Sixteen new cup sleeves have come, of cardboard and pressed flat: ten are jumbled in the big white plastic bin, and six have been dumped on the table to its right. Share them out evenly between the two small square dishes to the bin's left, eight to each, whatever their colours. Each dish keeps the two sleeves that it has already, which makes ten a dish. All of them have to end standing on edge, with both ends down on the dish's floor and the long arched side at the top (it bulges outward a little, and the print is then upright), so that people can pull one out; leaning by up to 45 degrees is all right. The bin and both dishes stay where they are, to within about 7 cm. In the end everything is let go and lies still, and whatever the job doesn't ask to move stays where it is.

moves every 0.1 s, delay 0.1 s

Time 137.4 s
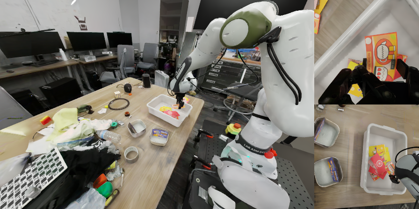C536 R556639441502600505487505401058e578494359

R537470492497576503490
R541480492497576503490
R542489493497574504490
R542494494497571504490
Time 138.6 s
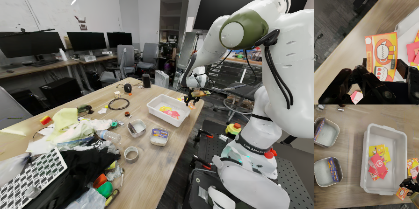C536 R579641441501600500402501481058e577494358

R496498502500504501490
R496497502500503501490
R496497502500503501490
R496497501500503501490
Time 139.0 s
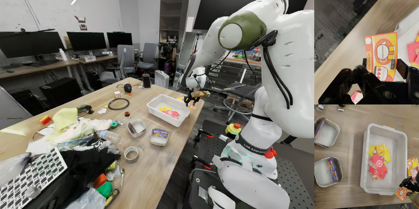C536 R579641441501600500402501483058e576494358

R496498500
R497498500
R498498499
R499498499
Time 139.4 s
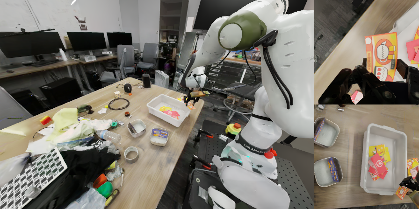C536 R578641442500600500401501484058e577494358

R500499498
R500499498
R499499498
R499499498
R499499498
R500499498
hold
hold
R501500498
R501500498
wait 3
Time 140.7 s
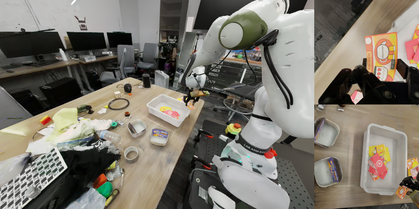C536 R578641441500600500401500485058e577494358

hold
hold
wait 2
R500499500500500500517
R500499500500500500517
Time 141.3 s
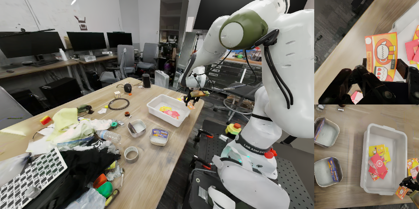C536 R578641441500600500401500484062e577494358

R500494500500501500516
R499490500500501500508
R491482499500510500500
R481477498500519500500
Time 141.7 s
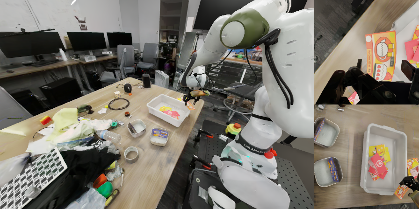C536 R578639441500600500401500486074e578493357

R462478495500536500500
R448482494500550499500
R438489495500560498500
R452495500501546497500
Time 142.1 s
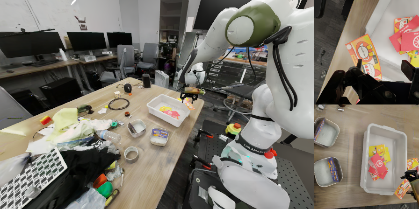C536 R565633438498600498404498529074e576492351

R452500504502549497500
R469503507502537497500
R462511507502547497500
R453518506501557497500
